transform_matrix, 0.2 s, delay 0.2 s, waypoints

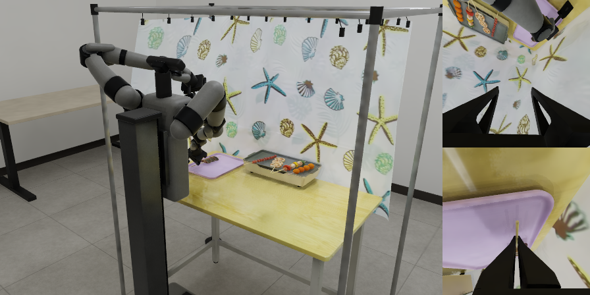R 449 267 30, 39 24 -89, 2 96 26, 3. L 308 112 465, 75 13 -65, -35 91 -23, 60. Camera -1026 -1118 858, 72 60 -34, 64 -77 0
right matrix: -0.921 0.017 0.389 0.449 0.119 0.964 0.238 0.267 -0.371 0.265 -0.890 0.030; gripper: 0.003
left matrix: -0.564 -0.353 0.747 0.308 -0.399 0.908 0.127 0.112 -0.723 -0.226 -0.653 0.465; gripper: 0.060

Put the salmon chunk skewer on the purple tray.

right matrix: -0.922 0.005 0.388 0.449 0.111 0.962 0.252 0.271 -0.372 0.275 -0.887 0.034; gripper: 0.000
left matrix: -0.569 -0.354 0.742 0.308 -0.402 0.907 0.125 0.112 -0.717 -0.228 -0.659 0.466
